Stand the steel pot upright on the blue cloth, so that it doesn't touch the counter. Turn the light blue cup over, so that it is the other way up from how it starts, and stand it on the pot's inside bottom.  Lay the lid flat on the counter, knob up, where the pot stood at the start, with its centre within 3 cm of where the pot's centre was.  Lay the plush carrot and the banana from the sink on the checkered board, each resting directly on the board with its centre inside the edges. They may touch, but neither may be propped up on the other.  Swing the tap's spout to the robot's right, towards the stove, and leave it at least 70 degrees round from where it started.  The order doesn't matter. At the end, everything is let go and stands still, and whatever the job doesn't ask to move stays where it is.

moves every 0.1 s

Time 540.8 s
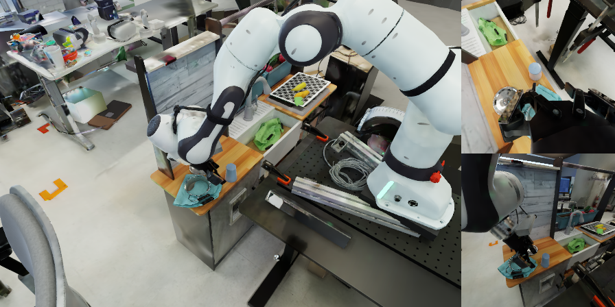C545 R496710424553583518534499406072e546571405

R504493519507455490500
R505492517507461491500
R505491515506467493500
R502490512503479496500
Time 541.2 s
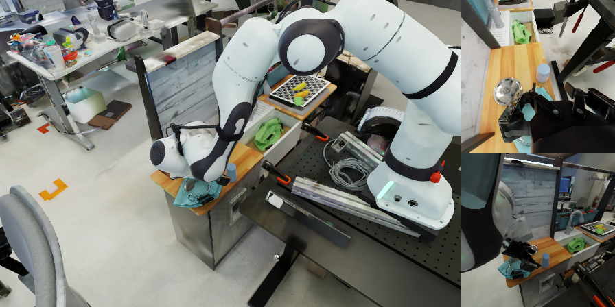C545 R498711426549575545568500427072e544571398

R500489510501488499500
R498488510500493501500
R497488510499495501500
R498489508499495501500
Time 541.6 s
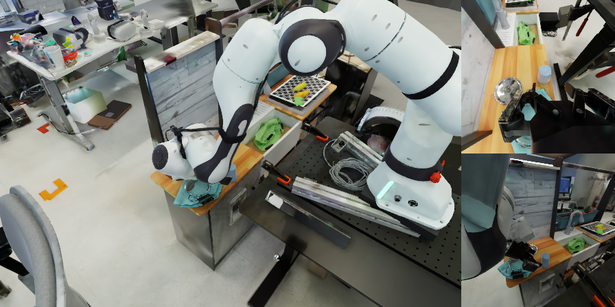C545 R498711428548574548571500430072e544570396

R498490506499495501500
R499492505499496501500
R500494503
R501497502
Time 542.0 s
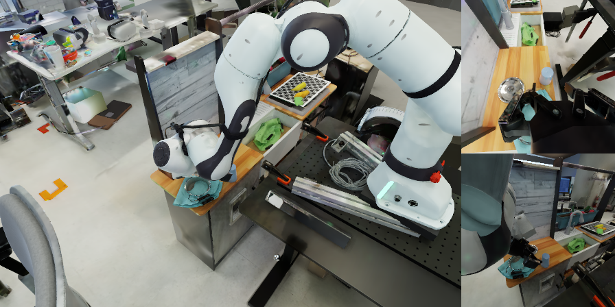C545 R498708429545574550574500433072e545567397

hold
R500502500
R500503499
R499503498
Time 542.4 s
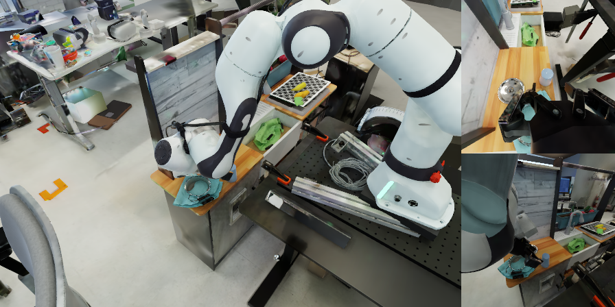C545 R498708429545574550574500433072e545567397

R498502498
R498502498
R498502498
R498502499
R499502499
R499502500
R499502500
R499502501
R499502501
R499502501
hold
